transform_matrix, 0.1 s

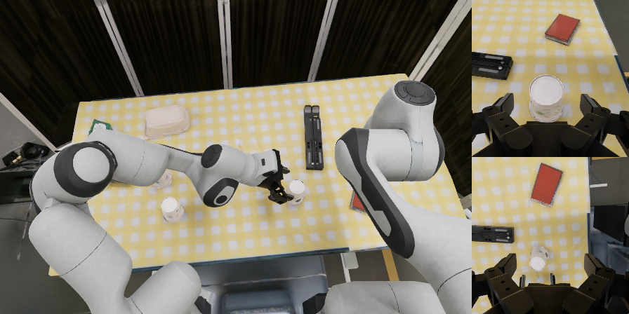R 336 -260 313, 2 1 -100, -100 3 -2, 85. L 388 -106 109, 3 -71 -71, -100 -5 1, 85. Camera -45 49 1121, 47 1 -88, -2 -100 -2
right matrix: -0.029 -0.999 0.017 0.336 -1.000 0.029 0.006 -0.260 -0.007 -0.017 -1.000 0.313; gripper: 0.085
left matrix: 0.040 -0.999 0.033 0.388 -0.705 -0.051 -0.707 -0.106 0.708 0.005 -0.706 0.109; gripper: 0.085

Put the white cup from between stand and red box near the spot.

left matrix: 0.040 -0.999 0.036 0.390 -0.708 -0.054 -0.705 -0.117 0.705 0.003 -0.709 0.103
